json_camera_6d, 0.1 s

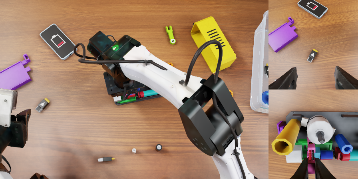R -29 1 894, -1 31 95, 97 -21 8, 8. L -285 56 736, 8 -45 89, 99 12 -3, 44. Camera 906, 1 -31 -95
{"right": {"position": [-0.029, 0.001, 0.894], "rotation": [-0.224, -0.926, 0.304, 0.975, -0.208, 0.082], "gripper": 0.008}, "left": {"position": [-0.285, 0.056, 0.736], "rotation": [0.092, -0.885, -0.455, 0.992, 0.120, -0.031], "gripper": 0.044}}

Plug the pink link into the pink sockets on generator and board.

{"right": {"position": [-0.030, 0.002, 0.894], "rotation": [-0.197, -0.935, 0.294, 0.980, -0.178, 0.089], "gripper": 0.000}, "left": {"position": [-0.285, 0.056, 0.736], "rotation": [0.092, -0.886, -0.455, 0.992, 0.120, -0.032], "gripper": 0.043}}
